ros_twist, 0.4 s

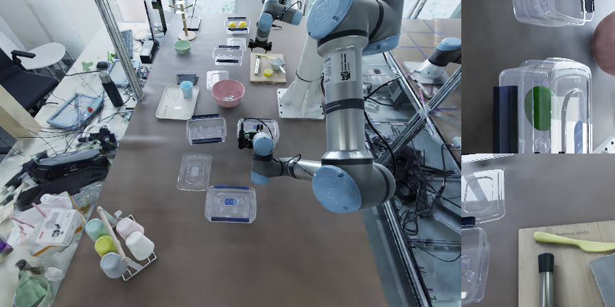R 247 -353 140, 2 -51 -86, -99 10 -8, 88. L 265 350 99, -1 -72 -69, -1 -69 72, 20. Camera 368 1123 1015, 3 -59 -81, -100 -4 0

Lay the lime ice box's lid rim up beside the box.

right_twist: {linear: {x: 0.000, y: 0.000, z: 0.000}, angular: {x: 0.00, y: 0.00, z: 0.00}}
right_gripper: {position: 0.088}
left_twist: {linear: {x: 0.000, y: -0.013, z: 0.055}, angular: {x: 0.00, y: 0.01, z: -0.01}}
left_gripper: {position: 0.000}
